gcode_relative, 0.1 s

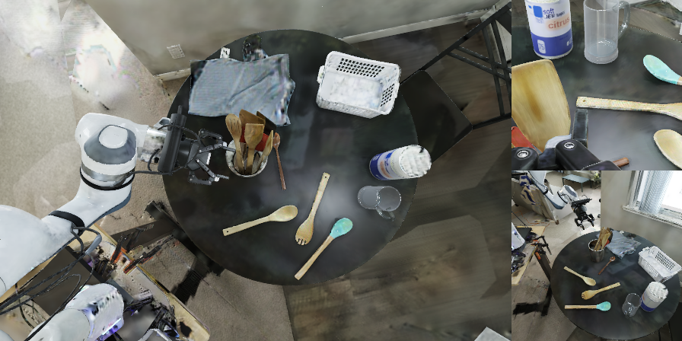R 626 -30 335, 45 -81 -38, -88 -48 -2, 72. Camera 620 -129 1005, 6 5 -100, 66 -75 0

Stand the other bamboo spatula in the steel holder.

G91 G1 X0.2 Y-0.4 Z0.0 A0.0 B0.0 C0.0 S72.1
